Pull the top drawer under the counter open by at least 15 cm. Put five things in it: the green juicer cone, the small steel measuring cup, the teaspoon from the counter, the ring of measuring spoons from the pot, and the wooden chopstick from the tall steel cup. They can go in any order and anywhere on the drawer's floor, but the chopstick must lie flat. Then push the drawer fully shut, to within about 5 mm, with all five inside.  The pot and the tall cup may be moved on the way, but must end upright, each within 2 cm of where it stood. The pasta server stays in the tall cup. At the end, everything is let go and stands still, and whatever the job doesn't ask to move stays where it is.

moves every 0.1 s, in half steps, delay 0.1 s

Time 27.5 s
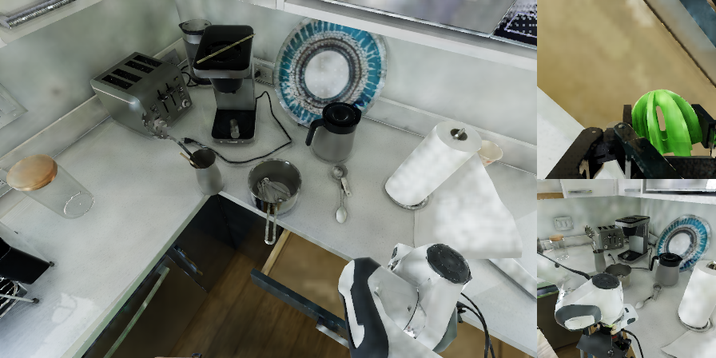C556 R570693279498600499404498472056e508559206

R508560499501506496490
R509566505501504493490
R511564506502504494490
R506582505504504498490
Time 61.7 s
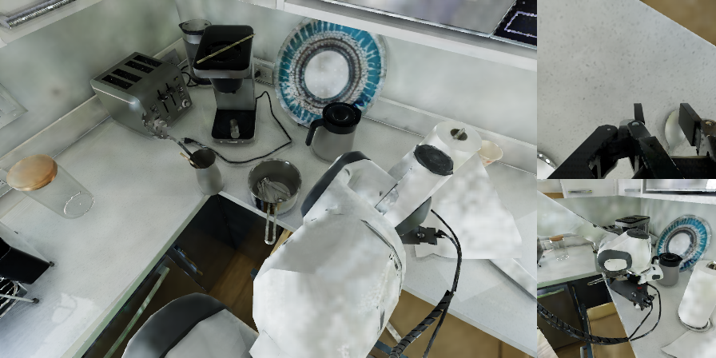C556 R567670328498600508400498505038e492562241

R489492584487514497500
R488496582487514497500
R486496584487514500500
R487498580487514500500
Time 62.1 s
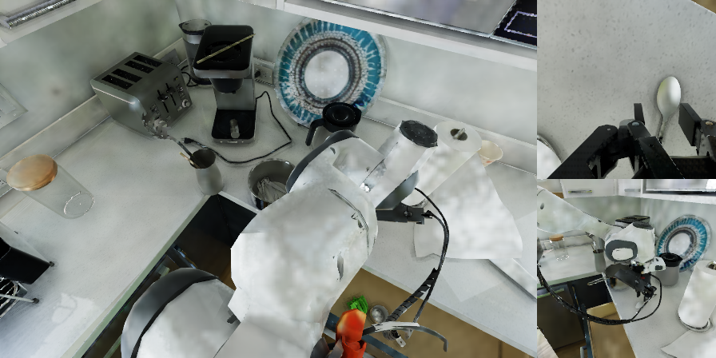C556 R564667339499600506401499511038e489565248

R494504559488510498500
R496508550488508498492
R495508545490508500492
R493508543489508501494
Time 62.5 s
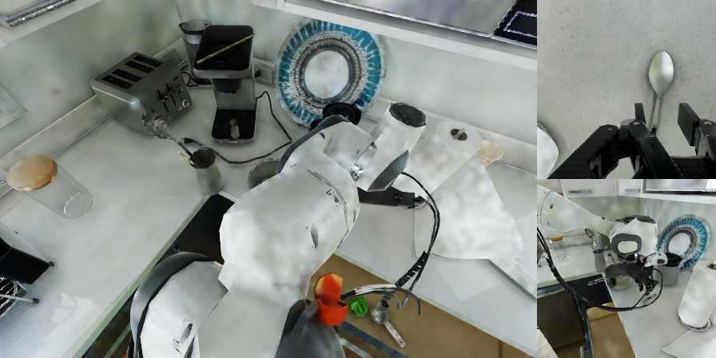C556 R562665346500600505401500515033e487569254

R493508541490506502500
R493510538492506501500
R491512537492506501500
R491514534492506501500
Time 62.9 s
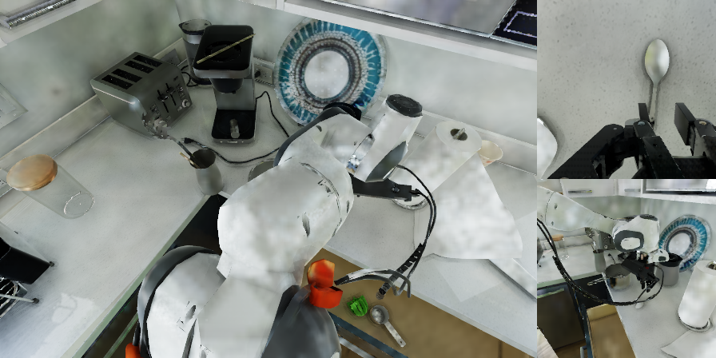C556 R562664350500600504402500518030e487571257

R488514534492504501500
R491516531492504501500
R493516525490502502500
R493518518490502502500
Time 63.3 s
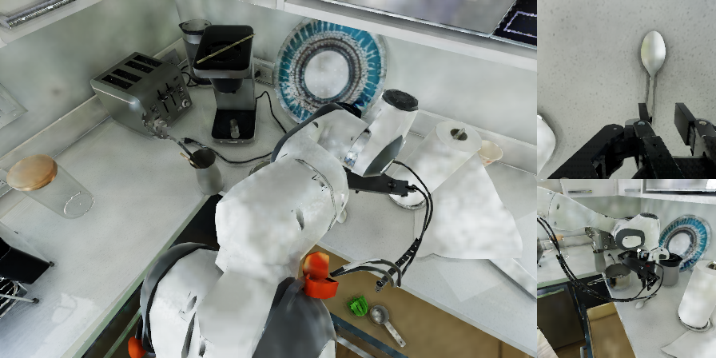C556 R561663353501600504402500520030e486572259

R495518516492502501500
R493520515492502501500
R493518515493502502500
R496516515493500502500
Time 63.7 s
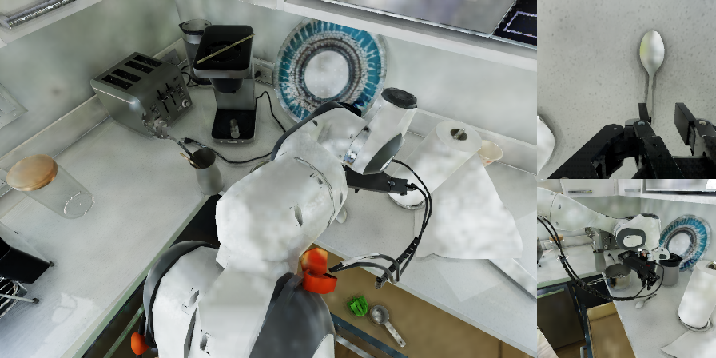C556 R561664353500600502402500520030e487573260

R500512513
R502504507
R502498504
R500494500
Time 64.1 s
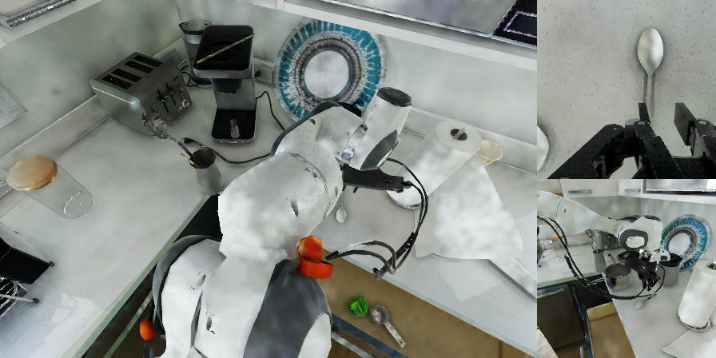C556 R560667355500600499402500520030e487576263

R498492499
R497494497
R495496496
R495498496
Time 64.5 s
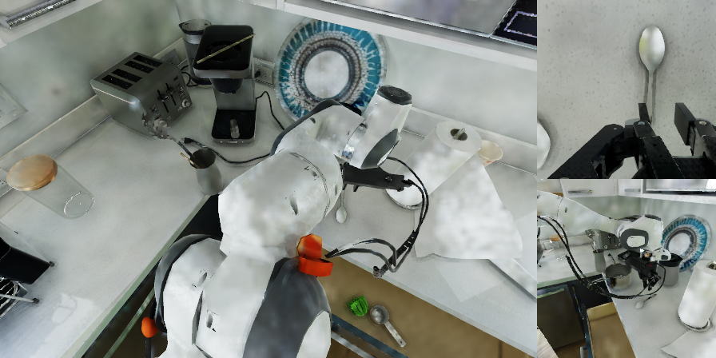C556 R561666356500600499402500520030e487576264

R495498496
R495498496
R495498496
R495498496
R495498496
R495500496
R497502495
R497504495
R497504497
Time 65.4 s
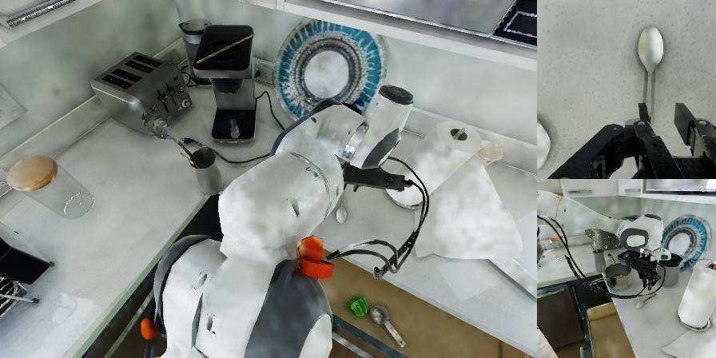C556 R561665355499600499402500520030e487576263

hold
hold
hold
hold
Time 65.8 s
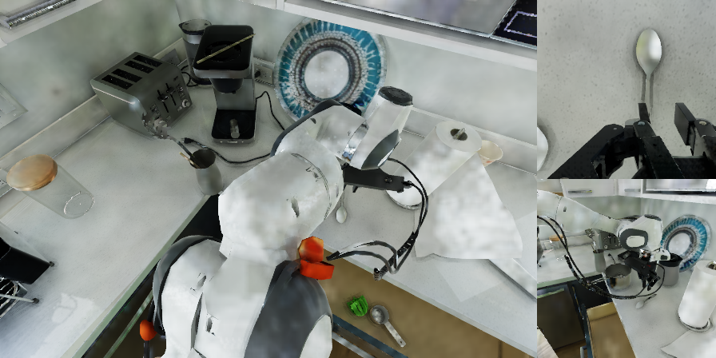C556 R560666355499600499402499520030e487575263

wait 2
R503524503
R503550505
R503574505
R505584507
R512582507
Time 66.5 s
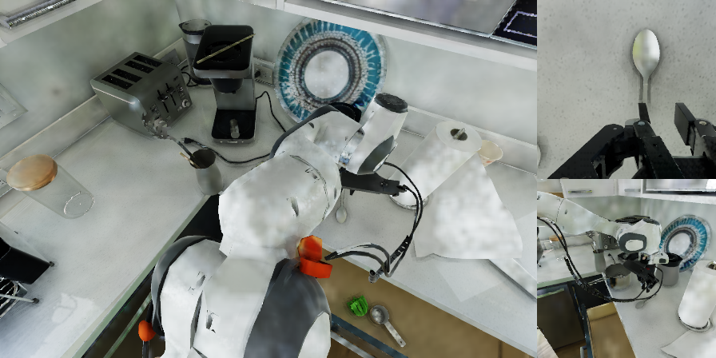C556 R558671355498600500402498521030e487576264

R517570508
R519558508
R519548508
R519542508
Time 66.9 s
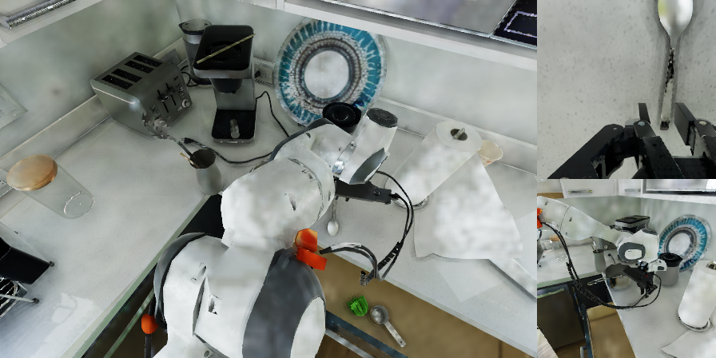C556 R558680355498600499402499521030e486578266

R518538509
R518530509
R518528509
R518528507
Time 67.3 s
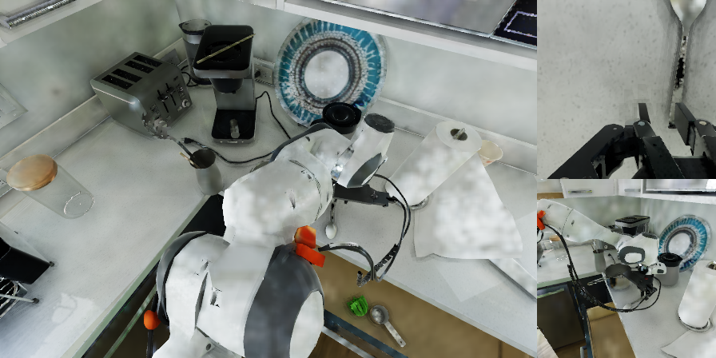C556 R558684355498600499402499521030e486579267

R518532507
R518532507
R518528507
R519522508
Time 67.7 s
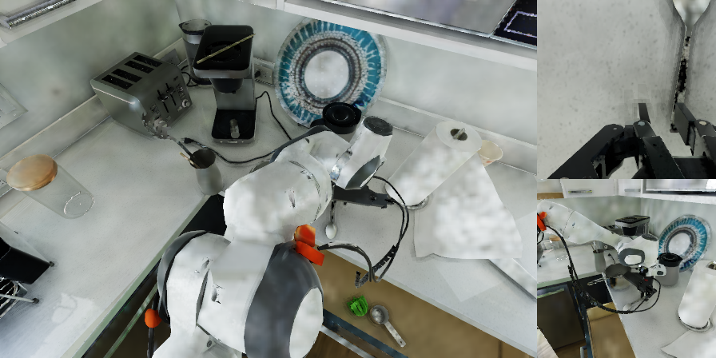C556 R558686355498600499402498521030e486580268

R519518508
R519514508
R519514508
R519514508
